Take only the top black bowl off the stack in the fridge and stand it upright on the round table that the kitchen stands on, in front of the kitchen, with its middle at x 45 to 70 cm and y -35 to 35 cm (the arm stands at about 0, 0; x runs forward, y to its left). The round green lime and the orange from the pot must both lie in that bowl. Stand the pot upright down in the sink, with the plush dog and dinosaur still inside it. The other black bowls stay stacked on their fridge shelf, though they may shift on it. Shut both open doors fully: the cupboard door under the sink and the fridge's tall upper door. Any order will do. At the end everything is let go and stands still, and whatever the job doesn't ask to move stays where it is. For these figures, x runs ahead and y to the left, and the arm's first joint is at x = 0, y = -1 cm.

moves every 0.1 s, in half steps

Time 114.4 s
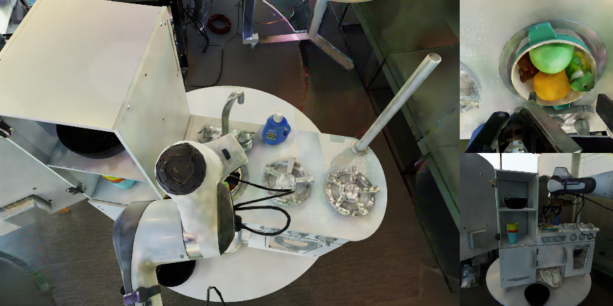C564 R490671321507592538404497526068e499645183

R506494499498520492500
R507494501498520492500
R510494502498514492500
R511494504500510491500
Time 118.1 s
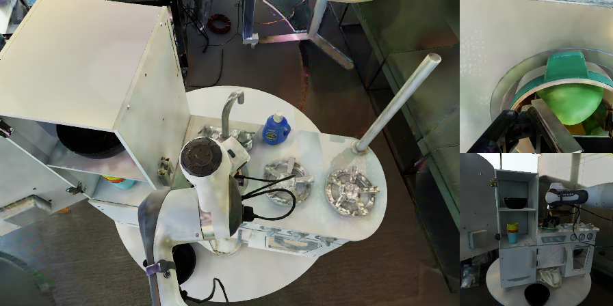C564 R492694322504597524401502510056e500652189

R496500495500496504460
R497500495499498503460
R497498495500500500460
R498498496500500500460
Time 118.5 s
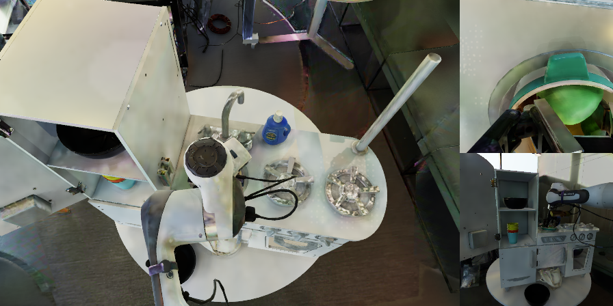C564 R492694322502597524400500508052e501651189

R498498496
hold
hold
hold
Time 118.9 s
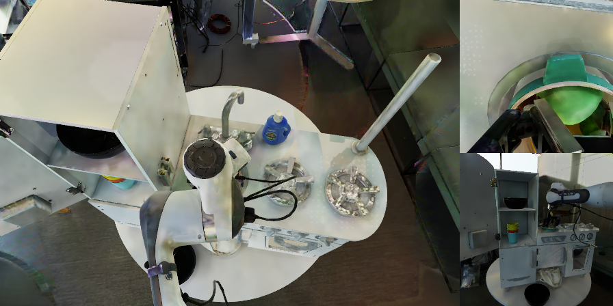C564 R492694321502597524400500508052e501651188

R503484501
R503468501504500498490
R502446499506500499490
R502430499508500498490
R502422499508500498490
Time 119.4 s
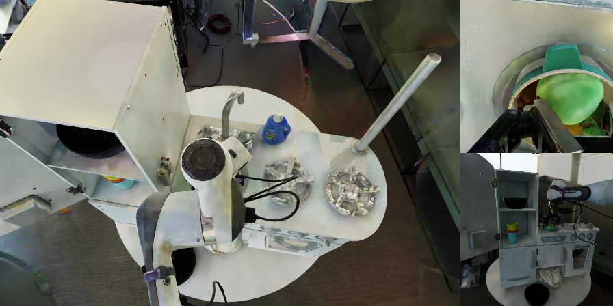C564 R492688321502596527400500508052e501649187

R500420500508500498490
R499428498
R499436498504500498490
R500458500
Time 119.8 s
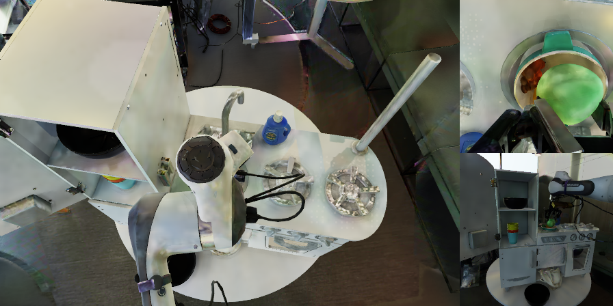C564 R492677321502595531400499508052e501648186

R501478502
R501492502
hold
hold
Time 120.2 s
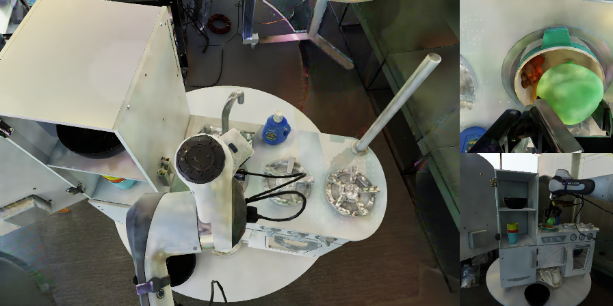C564 R492675320502595532400499508052e500648186

hold
R501496506
R502494510
R505494511
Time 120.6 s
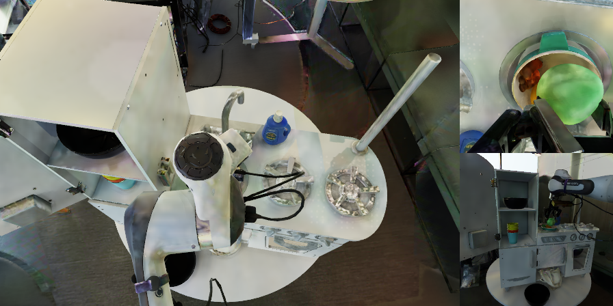C564 R491676320501595530400499508052e500650187

R509494509
R507494506
R505496502
hold
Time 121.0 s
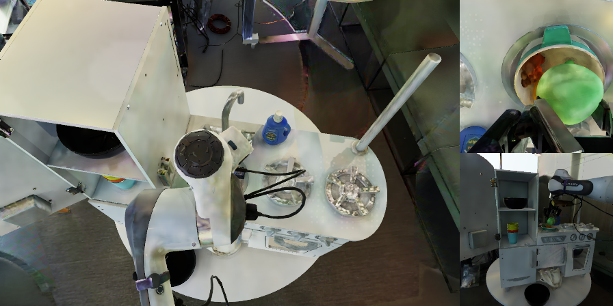C564 R492675321502595531400500508052e500651188

hold
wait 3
R488500475500498500490
R475498450500496500490
R461496425500492500490
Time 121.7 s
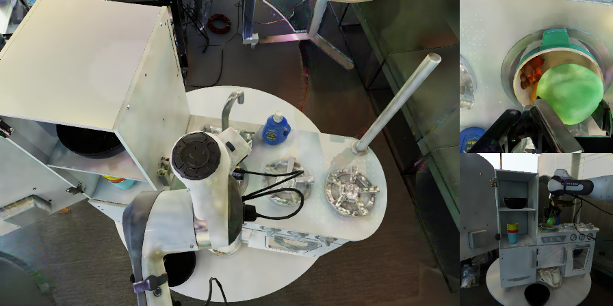C564 R491675320503595531400501507052e499649186

R450492406501490502490
R445492391501490502490
R459498407502492504490
R462504403500492504490
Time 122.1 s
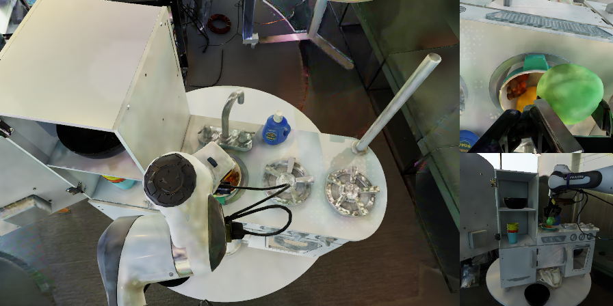C564 R484673309503595531400503502052e498639174

R462510403501492506490
R455512397501490506490
R462510414503492505490
R457520412503490505490
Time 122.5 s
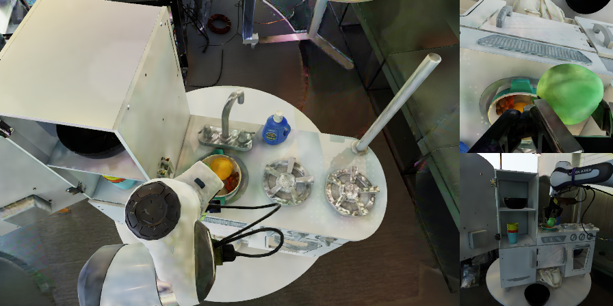C564 R479673300502595530400502499052e498634164

R454530411503490505490
R448540407503488505490
R459536424503490505490
R461550434504492505490
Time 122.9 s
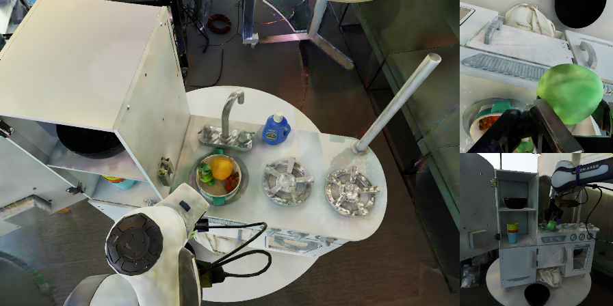C564 R472676289500596529400502493052e496629153

R461566443504492505490
R456582448503490505490
R462570456503492505490
R467574467503492505490
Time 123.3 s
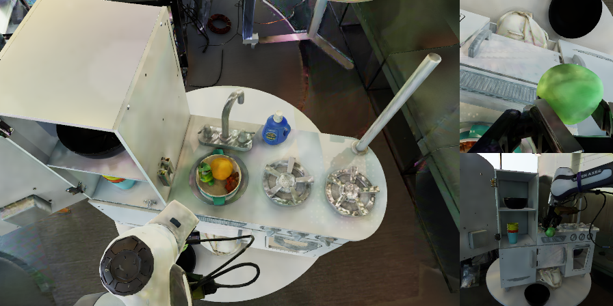C564 R467686284499596529401503488052e496628148

R469578477504494505490
R470590483505492506490
R474576486503494507490
R473578488503494505490
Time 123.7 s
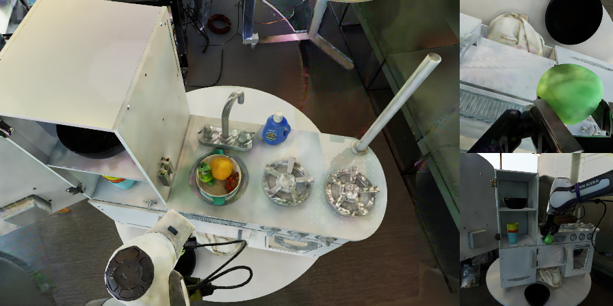C564 R464697283498596529401503485052e495628148

R471580494503494507490
R466592498503494507490
R471578498503496505490
R471582500503496505490
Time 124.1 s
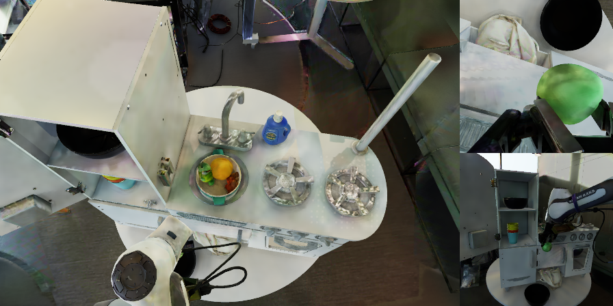C564 R461709282497596529402502482052e495628150

R472584502504494505490
R470592503504494505490
R477576502503494503490
R477580502503494503490
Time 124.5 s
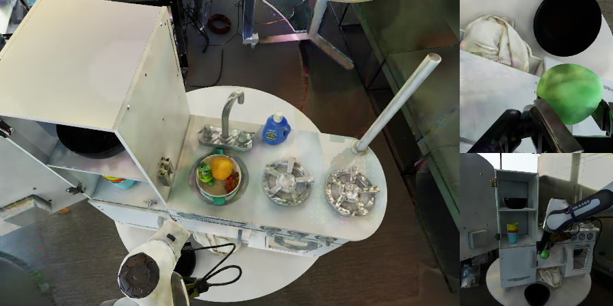C564 R458720283495596528402501479052e495630154

R476582505505494502490
R474592505505494502490
R477576502
R475580503503496503490
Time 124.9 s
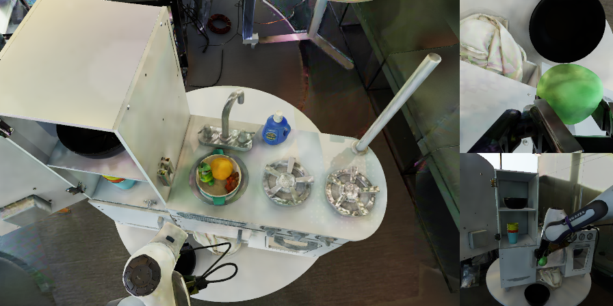C564 R455732284494596528403501475052e495632159

R473582504
R471590504503498503490
R475574503
R475578503503500503490
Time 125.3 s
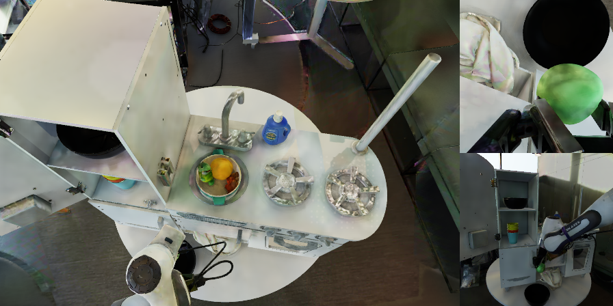C564 R452744284493596528404502471052e494635166

R474580505504500505490
R473588504504500505490
R477574502
R478576504503502505490
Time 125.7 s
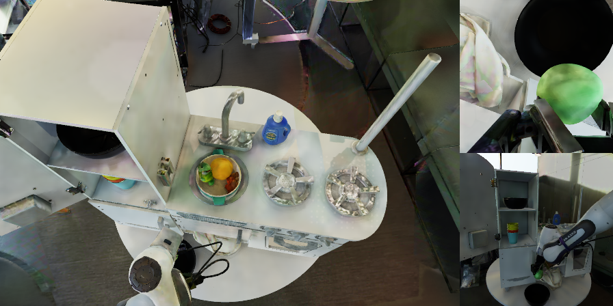C564 R449756285492596528405502468052e494638173

R476578505503502505490
R472586506504500505490
R475570507
R474574510504502505490
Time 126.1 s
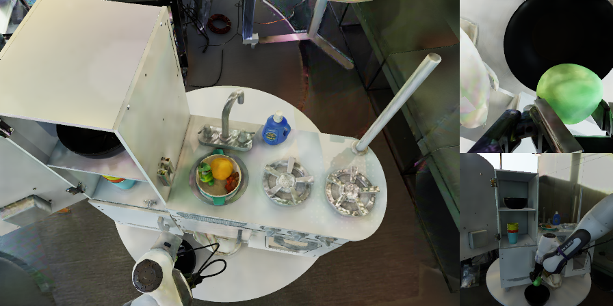C564 R447768285492596527406502466052e493643179

R475578514503502505490
R476570515504502505490
R478572515503504505490
R480570514504504505490
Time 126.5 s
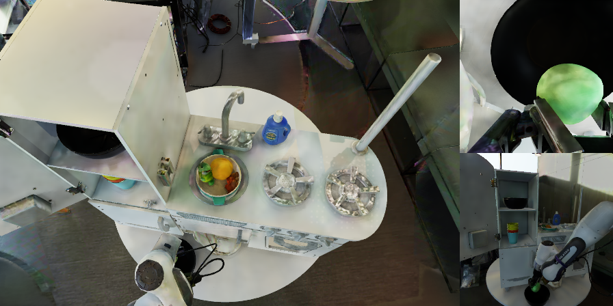C564 R445778285492596527407502464052e491648184

R484550512504506505490
R486546513504506505490
R488540512503506507490
R488538512503506507490
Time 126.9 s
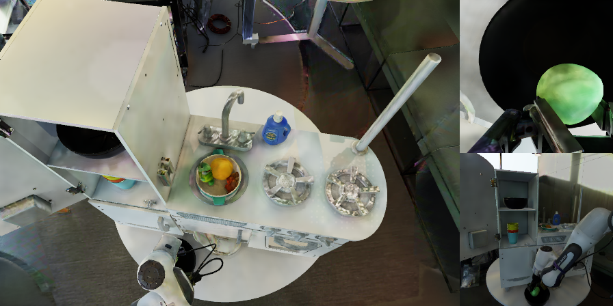C564 R444787286491596527407502463052e489653189

R489530509503506507490e487520515
R491526509504506505490e484518514
R488522508504506505490
R487518506503506505490
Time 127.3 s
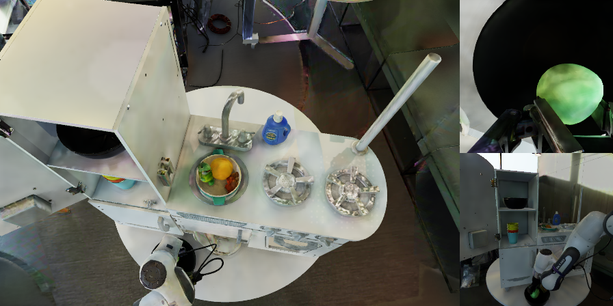C564 R444791287492596527407503463052e487656191

R487518506503508507490
R489518505503508507490
R491518504503508507490
R489516505503508507490
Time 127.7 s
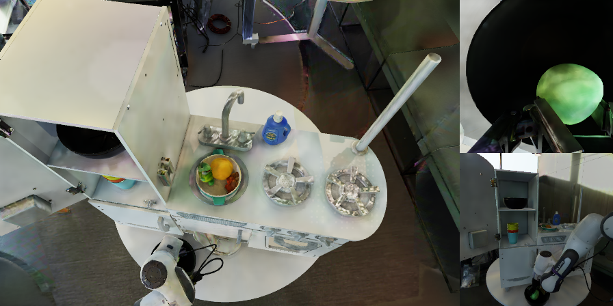C564 R444794287492596527407503463052e487657192

R489510505503508507490
R489504505503508507490
R491500504503508505517
R490498502503508505517
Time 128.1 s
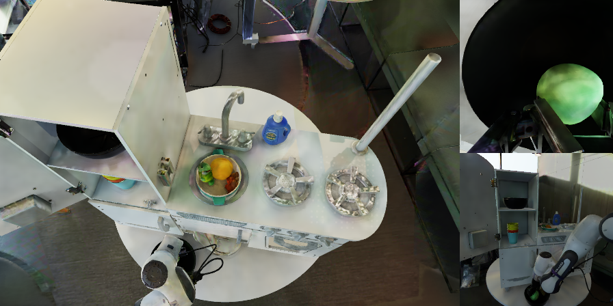C564 R444795287491596527407502463054e486658193

R490498502503508505517
R492498502503508505511
R492498502503506505500
R496500500502504504500
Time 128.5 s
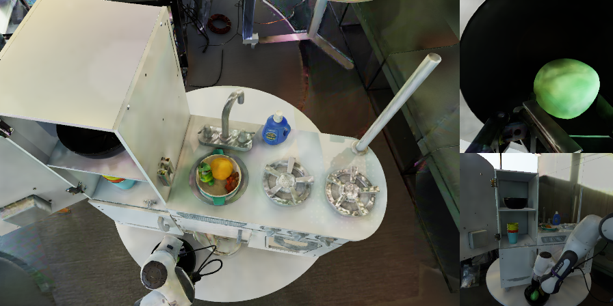C564 R443795288491595528406501465068e486659193

hold
hold
R500500496
R500498496
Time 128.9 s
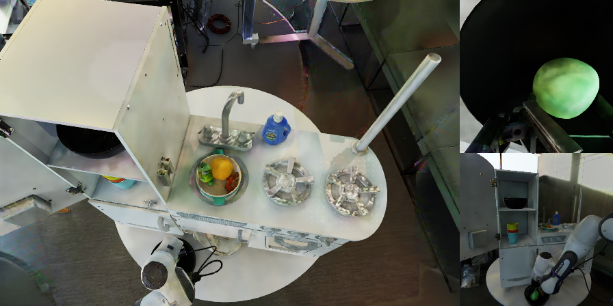C564 R443795288490595529406501466068e486659193

R500498496
R502498495
R502498495
R503498497
hold
hold
R502496499
R502496499
R502496499
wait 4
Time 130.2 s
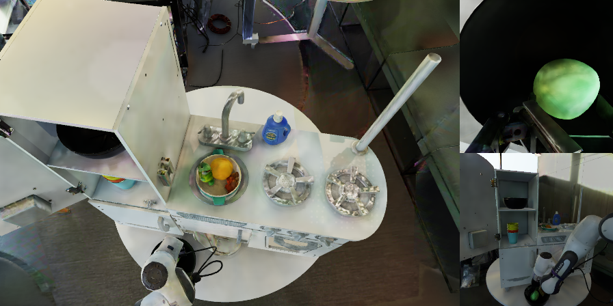C564 R443795288490595529406500466068e486658193

hold
R503474492
R503450488
R508406479
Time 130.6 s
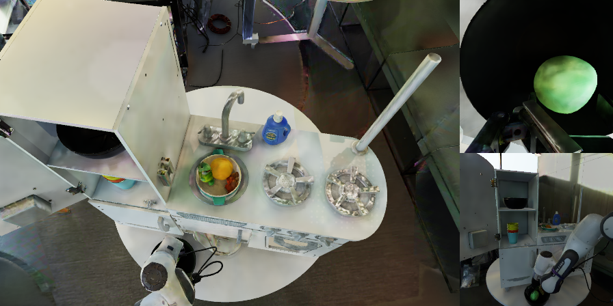C564 R443792288490595530406500467068e487656191

R510372469
R521350464497504499500
R529338462498508496500
R539338465498514496500
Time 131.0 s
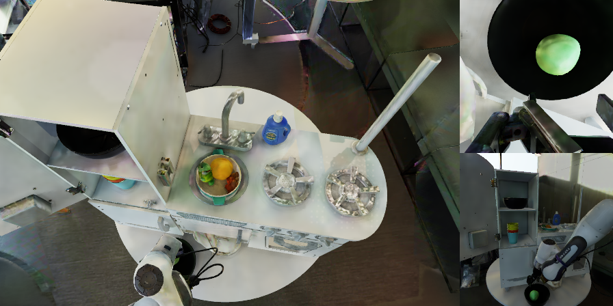C564 R445770286490594532404500471068e490645180

R542342467498518496500
R544344471501522497500
R544348475501524497500
R543348478501528497500
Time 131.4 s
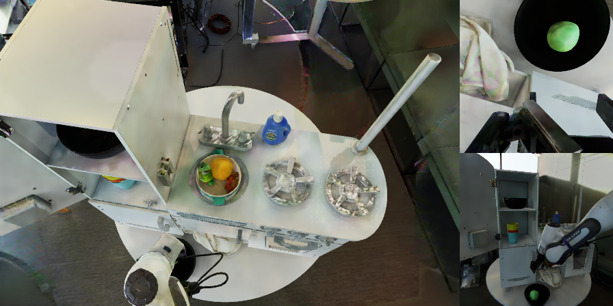C564 R451746284494594534402501480068e493634165

R542350481500528500500
R541348483502530499500
R540348486502530499500
R540346491502530499500
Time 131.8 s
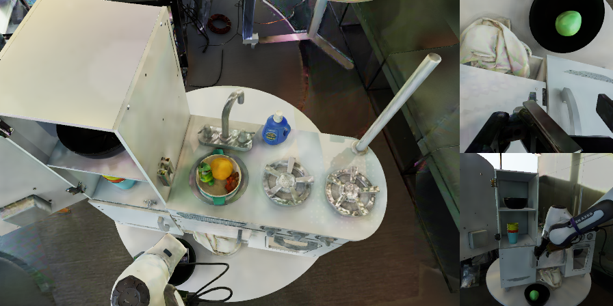C564 R456723281499593537400501494068e494629151

R540346495502530499500
R541344499502530499500
R541346503502532499500
R545346512503532501500
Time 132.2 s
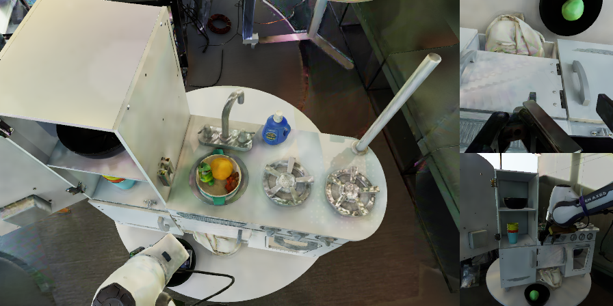C564 R461703280503592539400501506068e495627141

R548348522503532501500
R558362548502528499500
R566374571502526499500
R564408592499522498500
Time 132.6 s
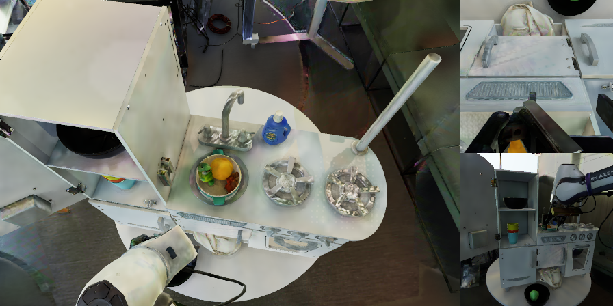C564 R470678282507591541402499520068e496627140

R563440608499516498500
R558464616498514496500
R544484601497510495500
R544492601497506493500
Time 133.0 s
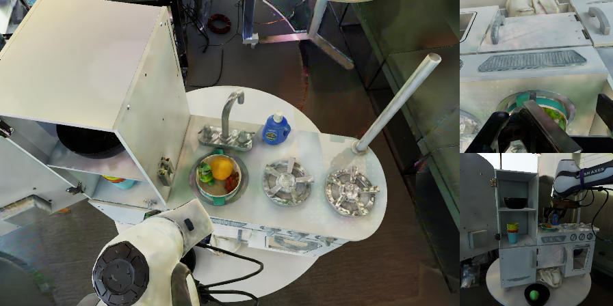C564 R477672293508591542403497525068e496628150

R545494603497504493500
R553492610498502492500
R548494595498502492500
R552496597498502492500
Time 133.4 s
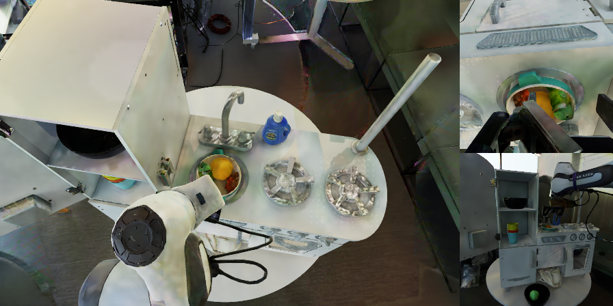C564 R481671304509590542404497526068e497632160

R549498596497500493500
R549496592497500495500
R547498588497500495500
R541500574499500494500
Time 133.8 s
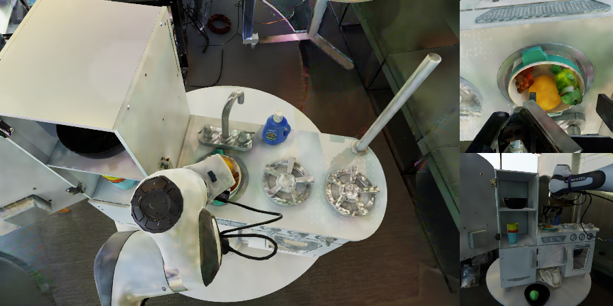C564 R485671313509590542404497526068e497636169

R536502565499500494500
R534502555497502495500
R533502547497502493500
R534502544497502493500
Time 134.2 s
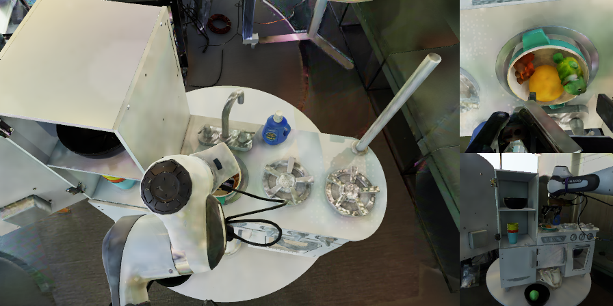C564 R487670319508590542404497526068e497640176

R533502542498502492500
R532504540498502492500
R533506538498502492500
R531506534498502492500
